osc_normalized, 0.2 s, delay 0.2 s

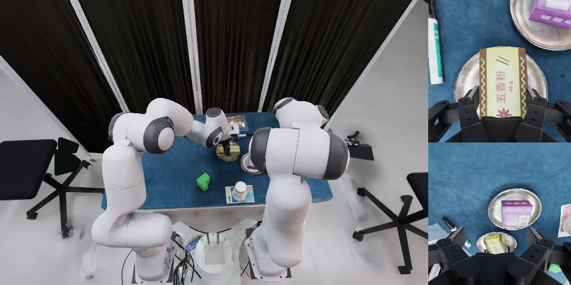R 430 -322 143, 12 43 -89, -97 26 0, 82. L 486 -114 36, 1 -24 -97, -100 0 -1, 57. Camera -180 -20 1102, 56 -1 -83, -4 -100 -1

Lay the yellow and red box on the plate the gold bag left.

[0.000, 0.000, 0.000, 0.000, 0.000, 0.000, -0.94, 0.016, 0.005, -0.016, 0.000, 0.000, 0.000, -0.13]
